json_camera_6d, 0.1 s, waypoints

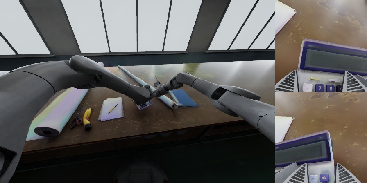R 97 73 825, -59 43 68, 77 5 64, 49. L 9 102 784, -15 29 94, 81 -51 29, 83. Base. Camera 639, 0 -81 -59
{"right": {"position": [0.097, 0.073, 0.825], "rotation": [-0.238, -0.901, 0.362, 0.770, 0.053, 0.636], "gripper": 0.049}, "left": {"position": [0.009, 0.102, 0.784], "rotation": [-0.567, -0.808, 0.160, 0.810, -0.512, 0.286], "gripper": 0.083}, "base": [0.000, 0.000, 0.000]}

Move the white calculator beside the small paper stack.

{"right": {"position": [0.096, 0.073, 0.825], "rotation": [-0.238, -0.901, 0.362, 0.769, 0.053, 0.637], "gripper": 0.048}, "left": {"position": [0.010, 0.102, 0.783], "rotation": [-0.569, -0.808, 0.154, 0.810, -0.518, 0.274], "gripper": 0.082}, "base": [0.000, 0.015, 0.007]}
